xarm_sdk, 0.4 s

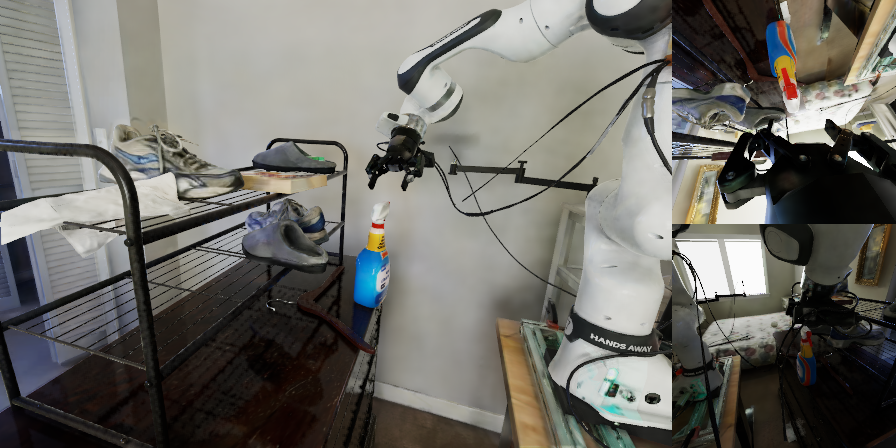R 456 -132 304, 11 67 -73, -96 26 10, 88. Camera 287 674 436, 33 -90 -27, -93 -36 5
arm.set_servo_cartesian([455.9, -132.1, 304.2, 172.3, 42.4, -110.4])
arm.set_gripper_position(850)

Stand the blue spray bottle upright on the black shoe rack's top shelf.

arm.set_servo_cartesian([462.4, -134.3, 305.9, 179.9, 46.1, -98.2])
